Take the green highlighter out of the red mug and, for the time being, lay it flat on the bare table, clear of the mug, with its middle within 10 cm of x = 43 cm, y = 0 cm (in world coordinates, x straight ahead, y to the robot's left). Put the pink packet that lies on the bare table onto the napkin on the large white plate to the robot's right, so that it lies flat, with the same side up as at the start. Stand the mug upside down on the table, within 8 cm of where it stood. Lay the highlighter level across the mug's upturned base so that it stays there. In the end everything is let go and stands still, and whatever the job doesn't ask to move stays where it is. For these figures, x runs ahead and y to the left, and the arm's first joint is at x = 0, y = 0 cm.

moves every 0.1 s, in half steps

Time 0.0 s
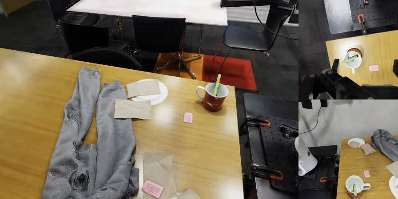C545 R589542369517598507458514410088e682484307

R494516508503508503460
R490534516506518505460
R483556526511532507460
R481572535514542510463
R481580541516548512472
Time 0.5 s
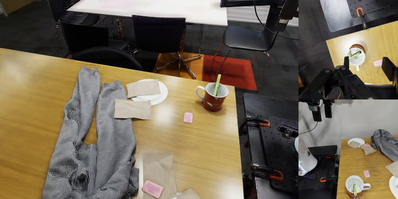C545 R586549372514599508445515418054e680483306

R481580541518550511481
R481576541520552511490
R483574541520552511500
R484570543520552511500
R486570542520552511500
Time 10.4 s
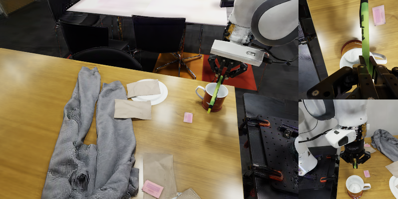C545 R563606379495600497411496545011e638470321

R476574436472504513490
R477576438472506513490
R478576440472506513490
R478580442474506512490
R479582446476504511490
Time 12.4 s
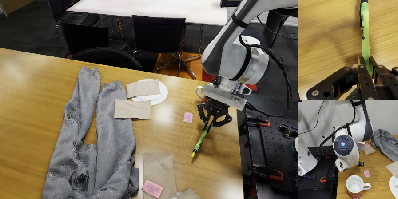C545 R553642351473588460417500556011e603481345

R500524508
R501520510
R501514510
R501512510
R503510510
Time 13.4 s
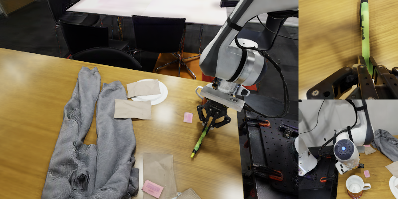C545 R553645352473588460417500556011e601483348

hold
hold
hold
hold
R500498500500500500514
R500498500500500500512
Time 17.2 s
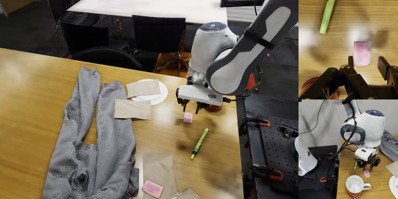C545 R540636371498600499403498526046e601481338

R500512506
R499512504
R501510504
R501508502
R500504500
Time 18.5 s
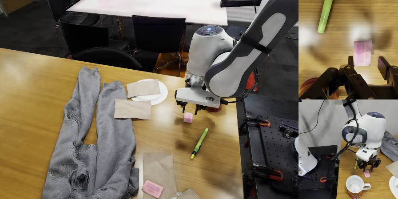C545 R540639372500600500403500526046e598482338

R485540498
R485540500
R490538501
R492534500
R492530500
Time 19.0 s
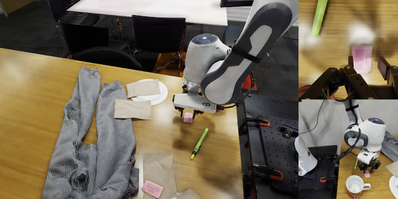C545 R538645372501600501403501525046e593486339

R492524500
R492522500
R494520500
R494516500
R494514500
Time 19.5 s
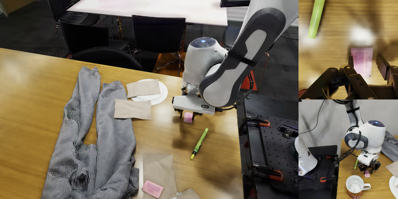C545 R538647372501600501403501525046e591488340

R494514500
R494514500
R494514500
R496514499
R496512499
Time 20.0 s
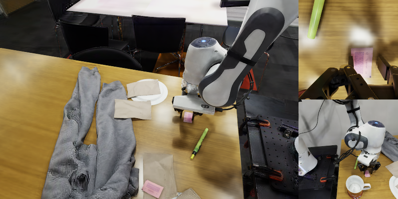C545 R538647372501600500403500525046e591488341

R496512499
R496512499
R496512499
R496512499499496502460
R496512499499496502460
R496512499499498502460
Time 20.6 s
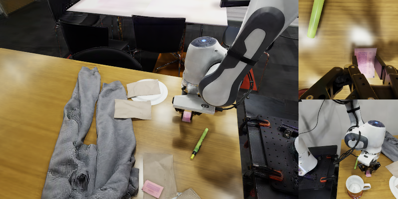C545 R538647372500600500403500525032e591488341

R498514499498498501465
R501516498498498501470
R509520495498498499478
R515522493497498497486
R513518494498498499495
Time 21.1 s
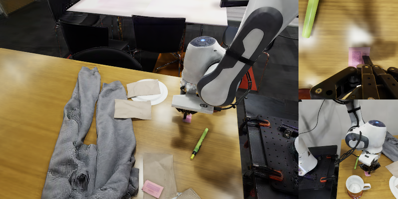C545 R536647372499600501403499524000e591488341

R511516495
R511516495
R511516495
R511516495
R511516495
R511516495
R511516495
R511490495499494498500
R510466497499490498500
R490440516499480498500
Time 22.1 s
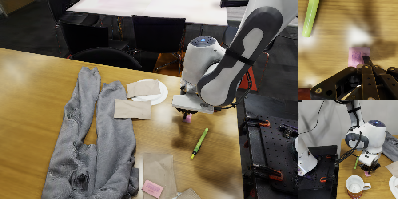C545 R536646372499600500403499522000e591488341

R473414533499470496500
R453406552499466498500
R444410563499464498500
R441424568499464498500
R461448551499472498500
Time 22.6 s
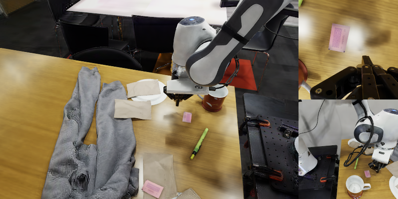C545 R527634382499600500400499504000e595485342

R459460552499472498500
R454468554499468496500
R441470562499464496500
R451478551499472496500
R446482556499472498500
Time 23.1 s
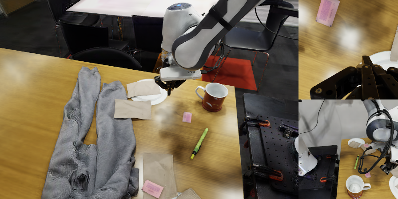C545 R518629391499600500401498487000e593487345

R442486557499468498500
R432486567501464496500
R445486554501472496500
R442492557501472496500
R439496560499470498500
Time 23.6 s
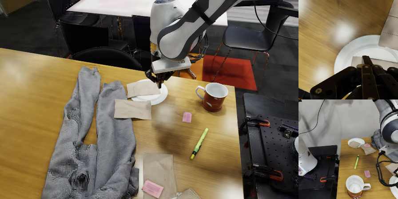C545 R509628401499600500404499471000e589493350

R431496567499466498500
R444496557499472498500
R443506559501472496500
R442514555501472496500
R440518556501472498500
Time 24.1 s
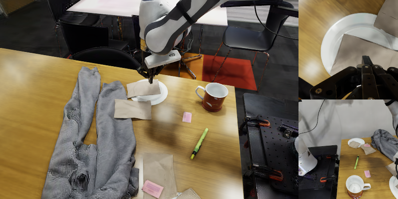C545 R499630411499600499410499456000e584501356

R449516547499478498500
R463524536499482498500
R474526525501484498500
R482524516501486498500
R485520511501488498500
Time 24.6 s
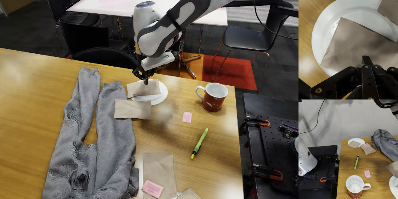C545 R494637416499600499415499448000e580509360

R486512508501490498500
R488506510502492499500
R490504509502494499500
R492504509
R492506507
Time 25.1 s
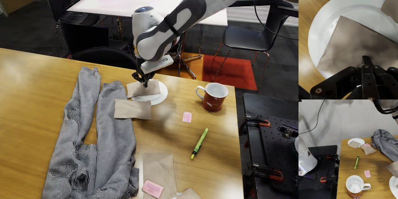C545 R494641416500600498416499446000e578512361

R492502507
R490498507
R490492507
R490488509
R490486507
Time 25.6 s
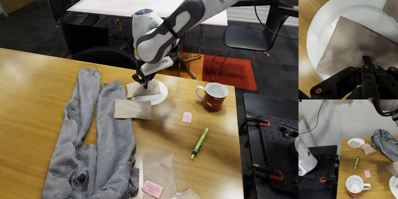C545 R494642416500600498416500446000e578513362

R490486507
R492488507
R495492504
R501496502
hold
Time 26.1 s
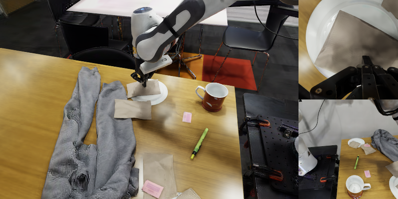C545 R493641417500600500417500445000e578513362

hold
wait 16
R501470498500504500540
R501444498500508500540
R521424479500518500540
R542412460499528498535
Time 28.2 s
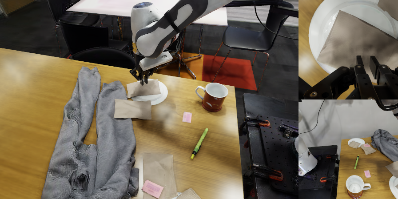C545 R493635417499600500415499447023e580510361

R564426441499536498526
R578442426499538498518
R584456420499540498509
R565472438501532502500
R564480441501532502500
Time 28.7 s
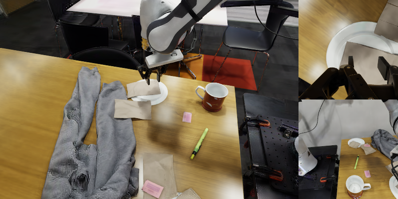C545 R504627406502600499407501463046e587496353

R565484440501536504500
R570486435501540504500
R553486448501532504500
R555486446502534506500
R558488443502536506500
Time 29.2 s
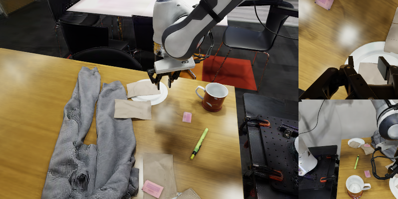C545 R515626396502600499402502480046e593488347

R566492436502540506500
R551492449501532504500
R551494447502534506500
R553496446502536506500
R562502442502540506500
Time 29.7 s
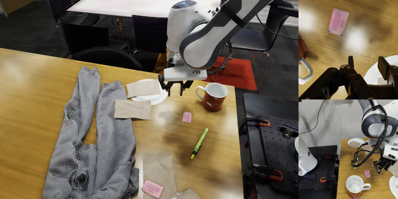C545 R526627385502600499400502498046e598483342

R548500452502532506500
R545506455502532506500
R540512461502530506500
R537516464502530506500
R532516467502528506500
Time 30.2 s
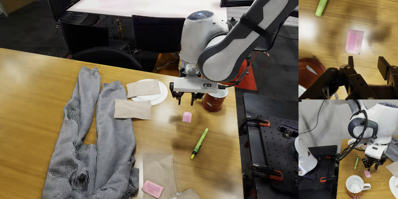C545 R536631376502600499401502512046e602480339

R523512474502524506500
R512510484500520506500
R502510493500516506500
R496510499502514506500
R492512502501514504500
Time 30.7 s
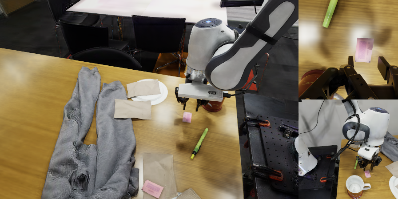C545 R540634372502600499402502519046e602480338

R490516503501514504500
R489520503501514504500
R489524503501512504500
R487520504501510504500
R484514503501510504500
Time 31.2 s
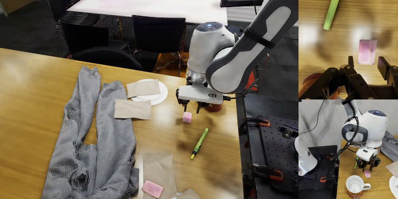C545 R541637372502600499402502522046e601481338

R483508505501508504500
R483506505501508504500
R481504506502508506500
R481504506502508506500
R485504505501506504500
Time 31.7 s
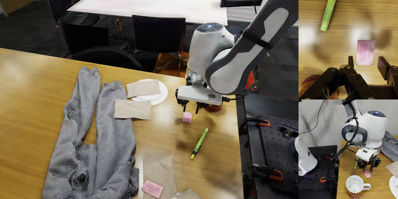C545 R540637372500600499403500524046e600481338

R489504503
R490504503
R493502504
R495500504
hold
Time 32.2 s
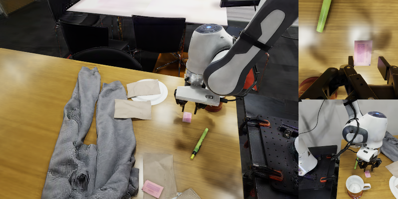C545 R539638372500600499403500525046e599482339

hold
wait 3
R502516501
R502530501
R502538501
R501542502
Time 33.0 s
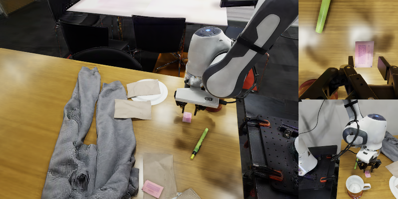C545 R540641372500600499403500526046e597483339

R499538502
R497532503
R495526506
R495522506500498500500
R495518506
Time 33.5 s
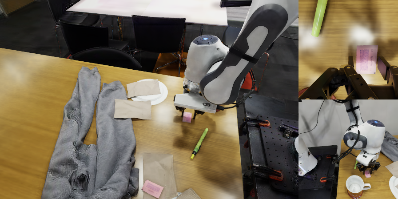C545 R540646372501600500404501527046e592487340

R497518505
R497516503
R499512502
R498508501
R499508502
R499508502
R499508502
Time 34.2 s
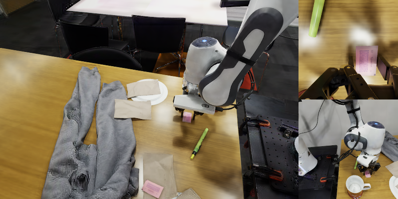C545 R539647373501600500404501527046e591488341

R499508502
R501508502
R501508502
R500508500
R502508499
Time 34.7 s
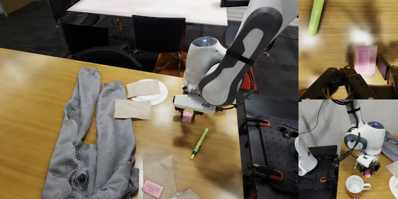C545 R539647373500600500403500526046e591488341

R502508499
R502508499500498500460
R502508499500498500460
R504508499500500500460
R504508499500500500465
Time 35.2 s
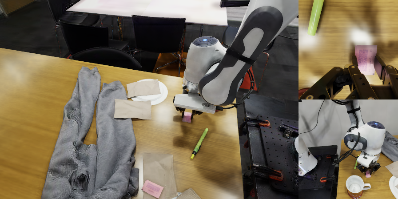C545 R539647373500600500403500526034e591488342

R506504498500500500466
R506504498500500500466
R506504498
R506504498
R506504498
R506504498
R504480499499494498490
R504454499501490498490
R482428518501480498490
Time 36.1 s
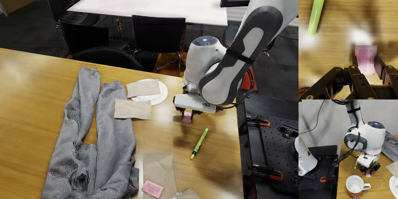C545 R538647373500600500403500524034e592487342

R465402536499470498490
R449398551500466500490
R443406561500466500490
R445420565501466498490
R465444548501474496490
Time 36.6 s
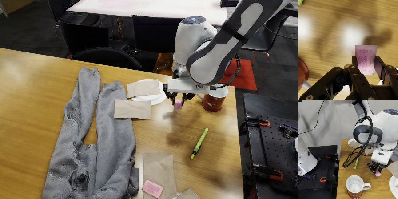C545 R527635382498600499400498505034e595485342

R463454549501472496490
R456462553501470496490
R446466562501466496490
R455472551501474496490
R452476554501472496490
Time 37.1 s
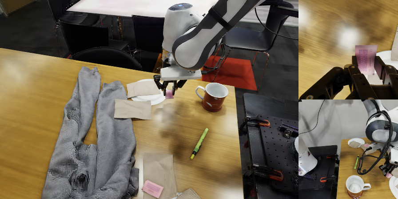C545 R519630392498600499401498488034e594487346

R446478556502470493490
R436478565502466493490
R449480553503474495490
R447484558503472495490
R445488561503470495490
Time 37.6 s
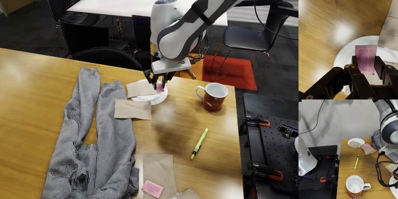C545 R508629401498600499404498471034e589493351

R437488567503466495490
R449486557503474495490
R447498558503476495490
R447506558502474493490
R447510558502474493490
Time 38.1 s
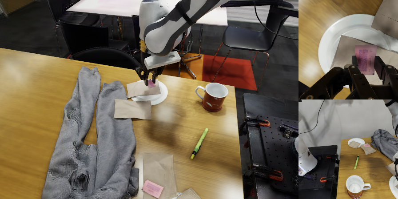C545 R499631410498600498410498456034e583501356

R454506549503478495490
R468514539503482495490
R481516527503486495490
R489514518505488494490
R492510515505490494490
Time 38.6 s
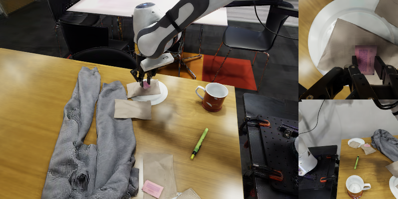C545 R494638415498600498414497448034e579510361

R493502512505492494490
R493496512505494496490
R497494511505494496490
R497494511505496496490
R499496511505496496490
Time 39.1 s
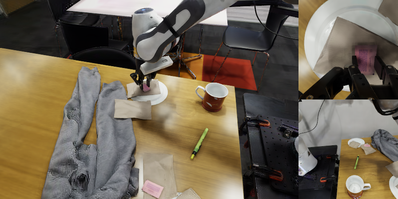C545 R493642415499600497415498447034e578513362

R497492511506496498490
R497486511506496498490
R495482512506496498490
R497480509506498498490
R497480509506498498490
R497480509506498498490
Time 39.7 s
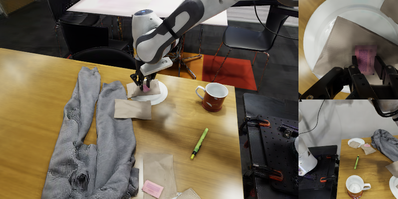C545 R493643416500600498416498446034e577514362

R498480507
R499484504
R502488499
R505490496
R507492496
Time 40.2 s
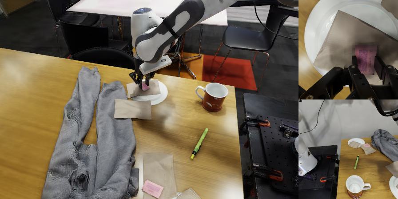C545 R492641417499600500416499445034e577514362

R506492494
R506494494
R506498494
R507500496
R505502496
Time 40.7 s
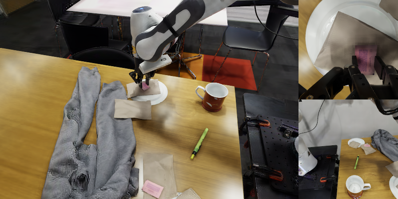C545 R492641417500600499416500446034e578513362

R505502496
R503500497
hold
hold
hold
